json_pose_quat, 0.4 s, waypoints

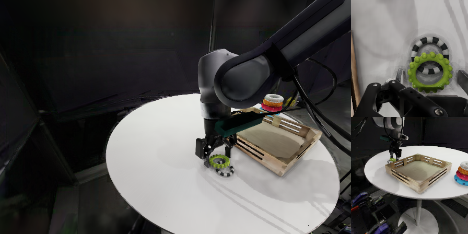R 506 274 9, -27 3 -96, 7 100 1, 88. Camera 283 553 379, 77 -41 -49, -49 -87 -4
{"arm": {"position": [0.506, 0.274, 0.009], "rotation": [0.135, -0.032, -0.990, -0.010], "gripper": 0.088}}

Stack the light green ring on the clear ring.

{"arm": {"position": [0.506, 0.273, 0.011], "rotation": [0.135, -0.035, -0.990, -0.009], "gripper": 0.087}}
